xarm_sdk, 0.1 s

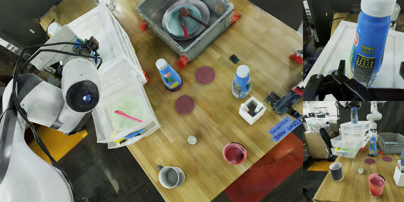R 800 298 435, 64 59 -49, 68 -74 0, 83. Camera 467 -203 979, 26 35 -90, 11 -94 -33
arm.set_servo_cartesian([800.4, 297.8, 435.1, 179.6, -60.6, 42.8])
arm.set_gripper_position(847)

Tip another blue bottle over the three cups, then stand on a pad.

arm.set_servo_cartesian([821.5, 318.8, 420.0, 179.9, -60.6, 42.6])
arm.set_gripper_position(846)
